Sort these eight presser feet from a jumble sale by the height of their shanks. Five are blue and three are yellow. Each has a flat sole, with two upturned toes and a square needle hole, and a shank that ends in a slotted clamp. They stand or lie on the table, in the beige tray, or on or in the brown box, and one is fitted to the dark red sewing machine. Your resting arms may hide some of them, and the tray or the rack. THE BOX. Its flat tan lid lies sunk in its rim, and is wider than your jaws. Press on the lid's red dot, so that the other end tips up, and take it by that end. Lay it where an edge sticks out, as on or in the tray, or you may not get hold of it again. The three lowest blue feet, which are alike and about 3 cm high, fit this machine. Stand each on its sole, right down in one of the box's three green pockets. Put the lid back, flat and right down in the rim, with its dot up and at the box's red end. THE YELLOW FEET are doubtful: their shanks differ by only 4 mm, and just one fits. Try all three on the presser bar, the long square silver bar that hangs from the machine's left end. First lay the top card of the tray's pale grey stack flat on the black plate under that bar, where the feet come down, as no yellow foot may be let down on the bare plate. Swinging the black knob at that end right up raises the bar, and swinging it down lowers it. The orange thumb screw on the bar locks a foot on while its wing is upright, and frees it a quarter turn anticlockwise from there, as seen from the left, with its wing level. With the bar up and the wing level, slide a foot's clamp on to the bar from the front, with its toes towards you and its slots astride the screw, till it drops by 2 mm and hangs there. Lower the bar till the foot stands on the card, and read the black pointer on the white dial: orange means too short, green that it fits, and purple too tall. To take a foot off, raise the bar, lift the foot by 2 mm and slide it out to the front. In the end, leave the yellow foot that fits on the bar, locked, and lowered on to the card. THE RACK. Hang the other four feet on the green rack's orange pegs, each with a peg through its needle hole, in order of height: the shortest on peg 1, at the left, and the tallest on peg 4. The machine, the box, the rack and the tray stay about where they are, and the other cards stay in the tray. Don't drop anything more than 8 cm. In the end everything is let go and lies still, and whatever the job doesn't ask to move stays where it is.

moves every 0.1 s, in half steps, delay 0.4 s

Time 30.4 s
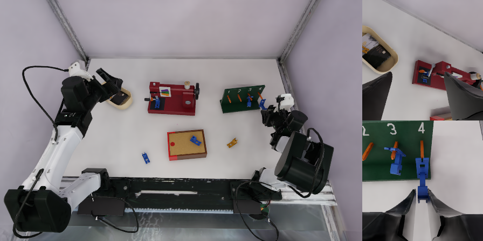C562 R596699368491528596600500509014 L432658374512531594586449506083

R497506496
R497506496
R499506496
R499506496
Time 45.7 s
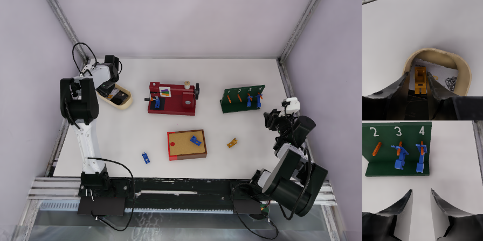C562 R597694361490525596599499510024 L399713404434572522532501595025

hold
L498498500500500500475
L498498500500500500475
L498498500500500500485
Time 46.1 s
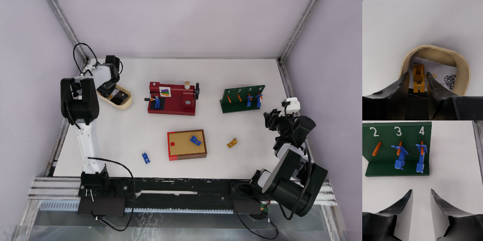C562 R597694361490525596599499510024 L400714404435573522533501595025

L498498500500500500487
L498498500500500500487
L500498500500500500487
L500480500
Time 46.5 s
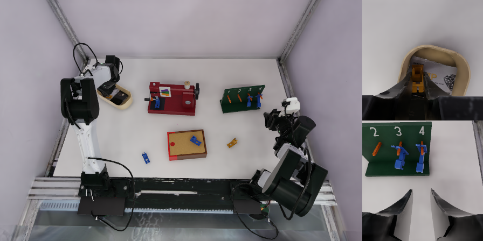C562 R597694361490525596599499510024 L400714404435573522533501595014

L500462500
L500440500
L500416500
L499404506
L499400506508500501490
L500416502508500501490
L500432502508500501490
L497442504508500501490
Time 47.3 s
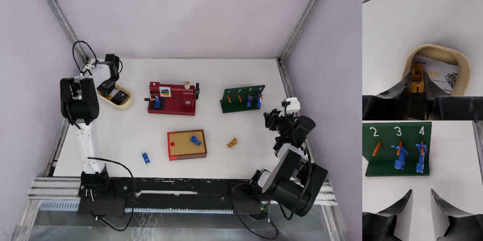C562 R597694361490525596599499510024 L400710403435574520533503594014

L497448508508500501490
L499448510510500501490
L498448512510500501490
L499452510510500501490
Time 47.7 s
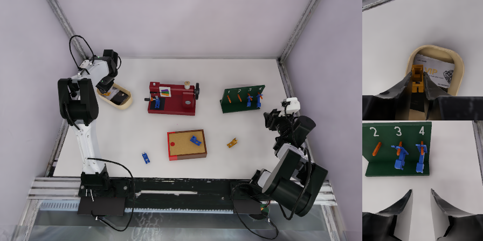C562 R597694361490525596599499510024 L400706402435574519533504594014

L497464506508500501490
L498482502
hold
L498510498
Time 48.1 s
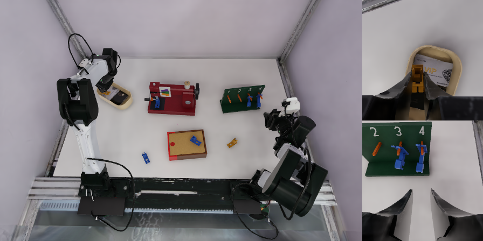C562 R597694361490525596599499510024 L400702403435573521533502595014

L498510498
L498510500
L498510500
L498510500
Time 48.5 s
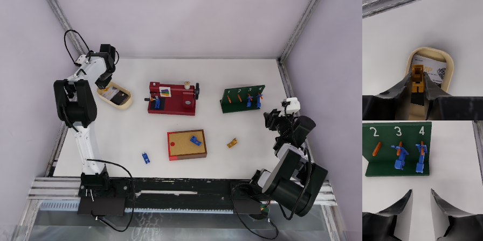C562 R597694361490525596599499510024 L400698404435573523533499595014

L500510500
L500510500
L498510500
L498510500
L497508475496506497490
L496508453495514495490
L500508425495528491490
L507488418500540486490
L506468452510534485490
L504472468516538486490
L506492471514544488490
L506520456508554489490
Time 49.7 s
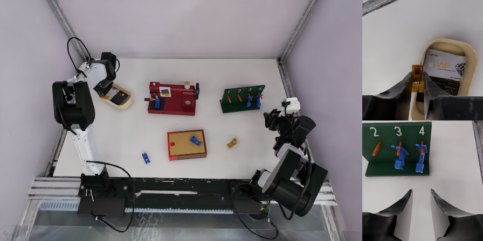C562 R597694361490525596599499510024 L401704391439576522542508591014

L505520462509558491490
L504516488517560494490
L506518503521562497490
L506522517522562501490
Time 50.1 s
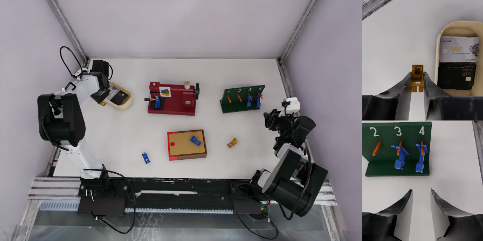C562 R597694361490525596599499510024 L401704381447578532557505582014

L504522527524558503490
L504508533524546503490
L505500537524536501490
L505496537522526501490
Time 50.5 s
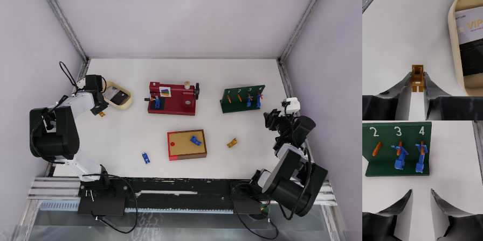C562 R597694361490525596599499510024 L400710375458579545576503565014

L504500529518520498490
L504506519514516498490
L502512514511512495490
L503518510509508495490
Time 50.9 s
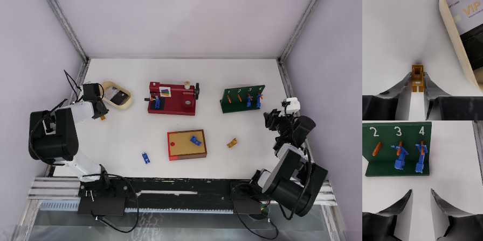C562 R597694361490525596599499510024 L400714376465576555586502551014

L505522511507506495490
L505518509507506495490
L505512509507506495490
L505506507507506495490
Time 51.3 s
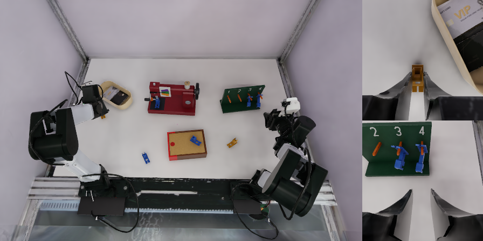C562 R597694361490525596599499510024 L400715378467574559588502547014

L505506505507506495490
L505506505505504495490
L505506505505504495490
L506506503503504494490
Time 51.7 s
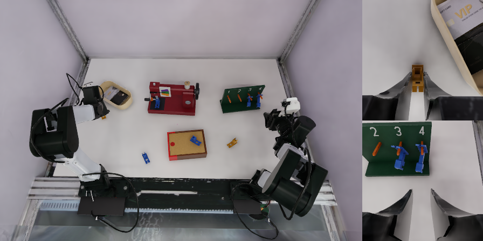C562 R597694361490525596599499510024 L400716378467573560588502547014

L504506501
L502506498
L503506496
L503506494
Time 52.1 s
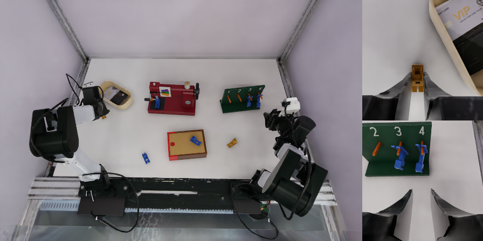C562 R597694361490525596599499510024 L400716379468572562589500546014

L503506494
L503506494
L503506494
L503506494498500500514
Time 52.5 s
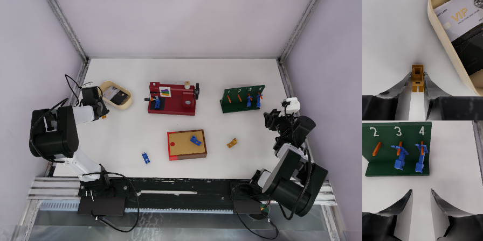C562 R597694361490525596599499510024 L400716379469572563589499545014

L503506494498500500510
L503506494498500500509
L499496504
L497486510
L497486510
L501472506
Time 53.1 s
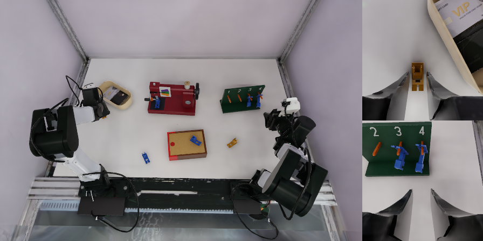C562 R597694361490525596599499510024 L401719378471574561590499544024

L506458503
L508444499
L506430499508500503500
L506428501508500503500
L506432499506498503500
L504450503
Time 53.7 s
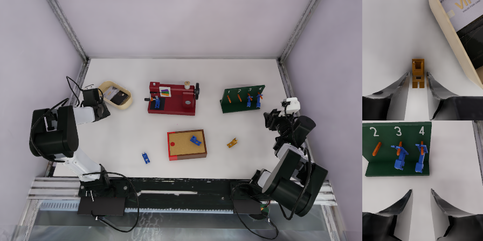C562 R597694361490525596599499510024 L401718376471575560590499544024

L501464504
L499476506
L499478508
L498476512508498501500
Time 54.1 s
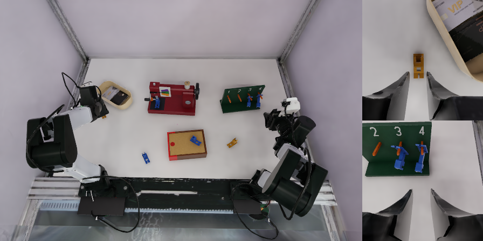C562 R597694361490525596599499510024 L402710375471573561590499544024

L498474512508498501500
L498474512508498501500
L498478512506498501500
L501488508
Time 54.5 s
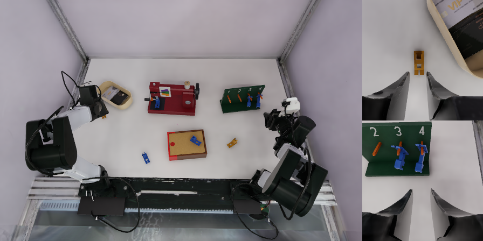C562 R597694361490525596599499510024 L402710374471575560590499544024

hold
L501506496
L501506496
L498504498
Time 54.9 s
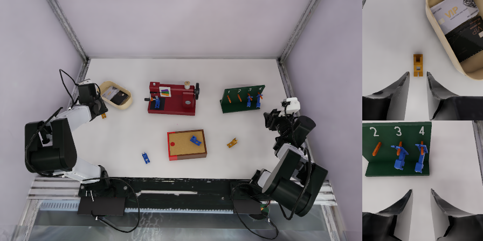C562 R597694361490525596599499510024 L402707376470572563590498544024

L498504498
L500504498
L500504498
L500504498
L500504498
L500504498
L507498491501510508500
L514494486500520516500
L524490483502532529500
L532488484503540537500
L533488494505544541500
L532490504506544543500
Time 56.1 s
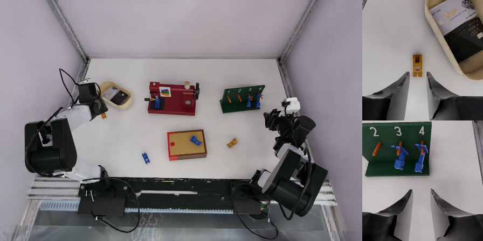C562 R597694361490525596599499510024 L403707375470572563590500543024

L531490510508542545500
L533490512508542545500
L535486513510542548500
L534484515512542548500
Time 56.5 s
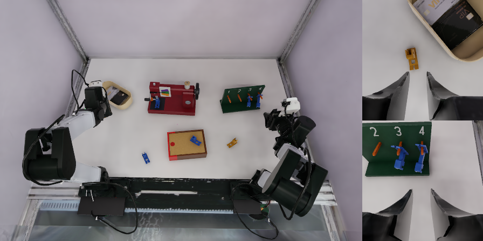C562 R597694361490525596599499510024 L409706373473568569596514524024

L536484515512540548500
L539484513514540548500
L541482514514538548500
L543486512514538548500
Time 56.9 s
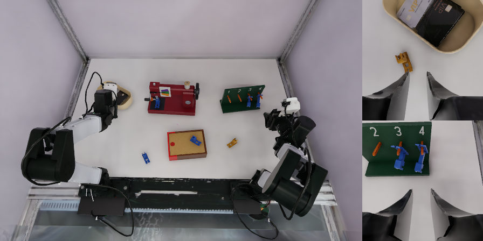C562 R597694361490525596599499510024 L416706374476562575595533503024

L545486510514536548500
L545488508513536550500
L546488504513534550500
L548486504515534551500
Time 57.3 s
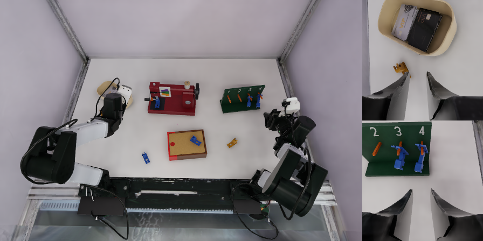C562 R597694361490525596599499510024 L424704376481553583585551486024

L548484502517534551500
L550482501520532549500
L551480497520532549500
L551478497522530549500
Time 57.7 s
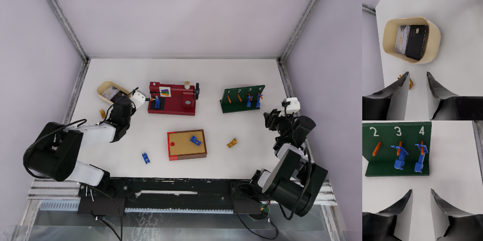C562 R597694361490525596599499510024 L433702377487546588567569474024

L551476495524530550500
L551478493524528550500
L533480494519518537500
L531480498520516533500
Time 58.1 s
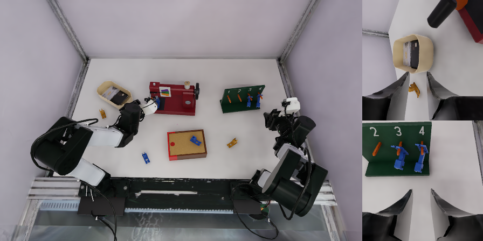C562 R597694361490525596599499510024 L442701376495537593545584469024

L524482501518514529500
L526488500516514528500
L521492497513512524500
L520490499513510520500
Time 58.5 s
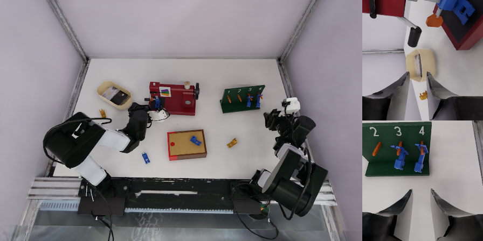C562 R597694361490525596599499510024 L451699376501530596523593471024

L514492502512508516500
L514496504512508516500
L515496506510508513500
L519494509510508513500
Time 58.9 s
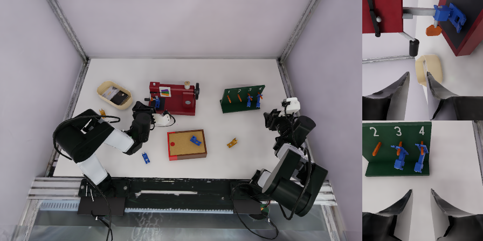C562 R597694361490525596599499510024 L454698376504525597510596475024

L519492509511508510500
L517488508511506506500
L513486508510504501500
L513484506508504499500
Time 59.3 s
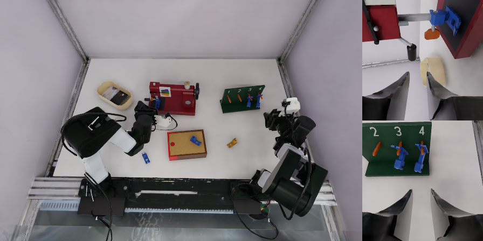C562 R597694361490525596599499510024 L455700377505523597502597477024

L511484506508504499500
L510486503506504499500
L510490503504502499500
L506496503
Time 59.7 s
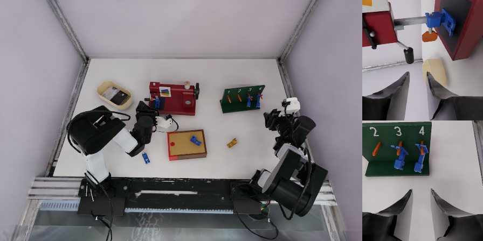C562 R597694361490525596599499510024 L456700377505522597499598478024

L506498501
hold
L498504500
L498504500
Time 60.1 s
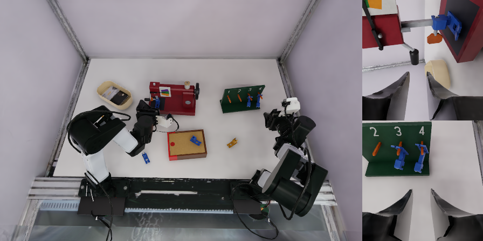C562 R597694361490525596599499510024 L457698378507519598499598481024

hold
hold
L498504500
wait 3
L498504512
L497506522
L497504522
L494504527500498500500
L495502525
L498502528
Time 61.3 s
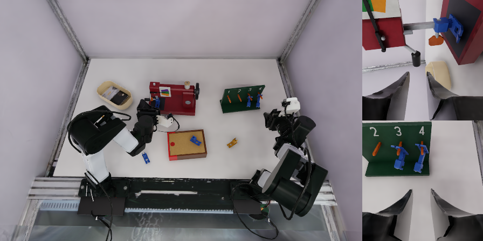C562 R597694361490525596599499510024 L458698378507519598499598481024

L497500522
L495498520
L495500520
L495502524
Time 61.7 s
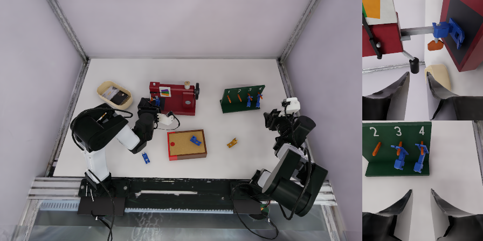C562 R597694361490525596599499510024 L458699382507519598499598481024

L495504524
L494504517
L494502511
L495500507
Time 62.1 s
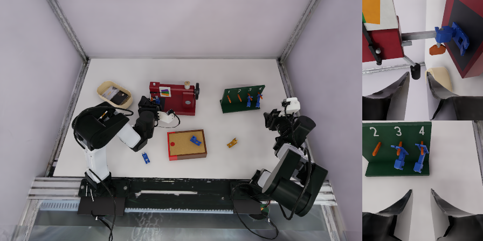C562 R597694361490525596599499510024 L459699384507518598500598482024

L495500505
L495500505
L495500505
L495500505
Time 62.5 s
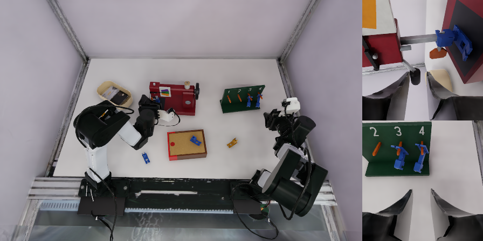C562 R597694361490525596599499510024 L459699385507519598500598481024

L496500503
hold
hold
hold
hold
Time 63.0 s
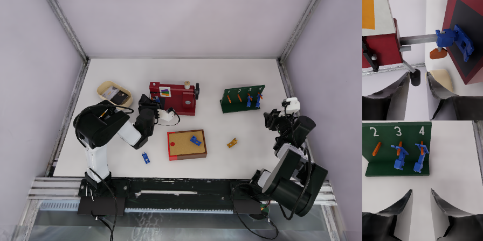C562 R597694361490525596599499510024 L458699386506519598499598481024

L500500500500498500494
L500498500500498500494
L500498500500498500488
L500500500500498500491
L500498500500500500493
hold
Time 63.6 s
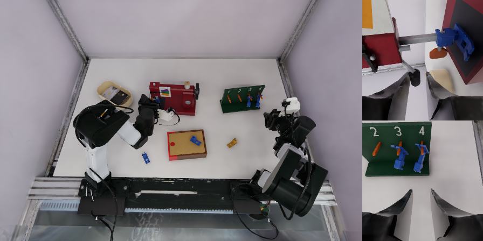C562 R597694361490525596599499510024 L458699386506519598499598481019

hold
hold
L503494494500500500506
L505486491
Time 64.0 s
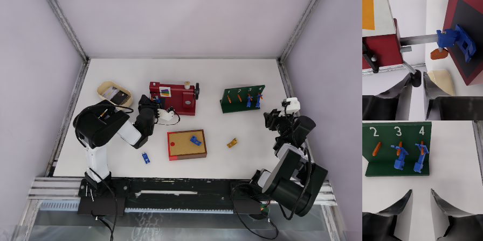C562 R597694361490525596599499510024 L458699387506519598499598481014

L506480489
L502474486
L500468486
L500464484
L500460484506500497500
L498456484508500497500
L500450486509498495500
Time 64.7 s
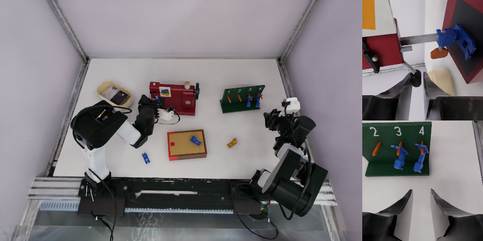C562 R597694361490525596599499510024 L458699386506522597498598479014

L500446486511498495500
L500442488511498495500
L499440492513498494500
L499436494513498492509
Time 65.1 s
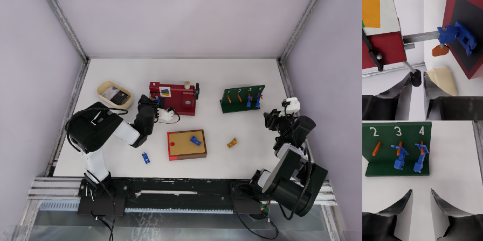C562 R597694361490525596599499510024 L458697385506524597497597476014

L497432496515496492500
L496428499515496492514
L496426501517496490500
L497434504517496490496
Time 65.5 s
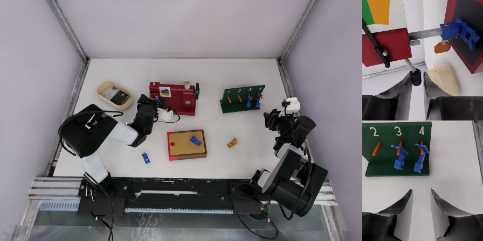C562 R597694361490525596599499510024 L458695384506526596495596474014

L499448504515496492488
L501452504515496492490
L503444506520496489500
L503444506520496489500
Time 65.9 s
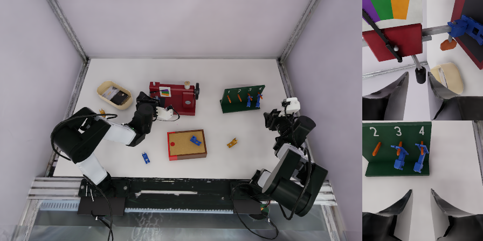C562 R597694361490525596599499510024 L458692383507526596495597474025

L503444506520496489500
L501444506517496490500
L501448508517496490500
L503458508515498490500
L505474509511500493500
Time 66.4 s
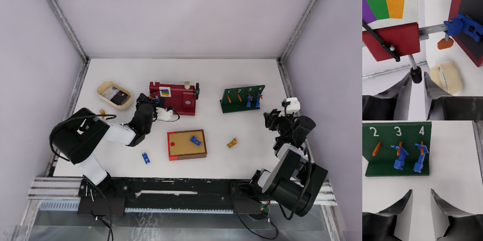C562 R597694361490525596599499510024 L458692383506527596494596473016

L505490505
L506502501
L504510501
L504510501
